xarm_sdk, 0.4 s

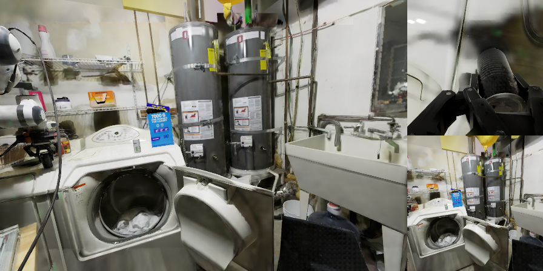R 168 760 40, 5 25 -97, -98 20 0, 42. Camera 185 -467 256, 68 71 -16, 71 -70 -7
arm.set_servo_cartesian([167.8, 759.9, 40.3, -179.9, 14.6, -101.6])
arm.set_gripper_position(424)

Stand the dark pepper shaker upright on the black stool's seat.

arm.set_servo_cartesian([165.2, 748.9, 75.0, -180.0, 14.6, -101.8])
arm.set_gripper_position(19)
